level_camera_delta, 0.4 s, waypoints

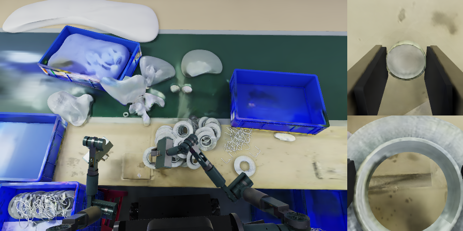R -113 1168 308, -57 81 7, 7 -4 100, 68. L -397 1215 319, 0 100 0, 62 0 78, 25. Camera 1282, 0 90 43, 100 0 0

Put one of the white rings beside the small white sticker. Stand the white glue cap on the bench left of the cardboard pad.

R432555473495501500495 L480537510502489501496
